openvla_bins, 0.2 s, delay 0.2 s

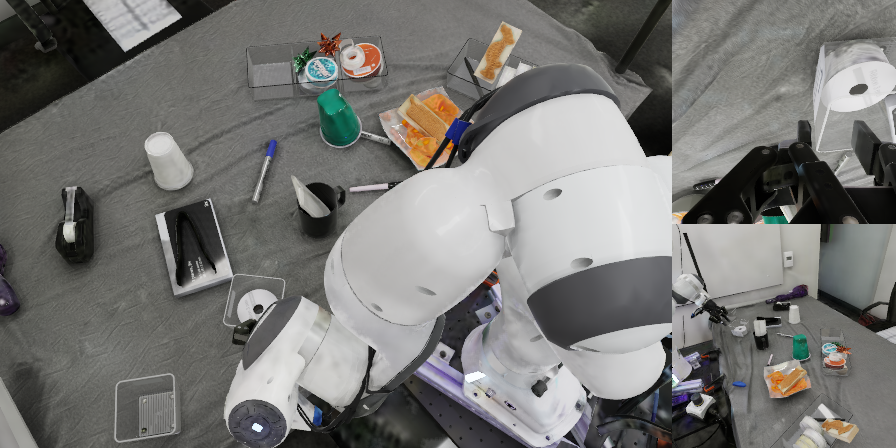R -101 176 968, -3 -15 99, -98 -17 -6, 33. Camera 1055, -1 -45 -89

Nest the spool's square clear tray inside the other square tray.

129 127 132 128 128 128 102
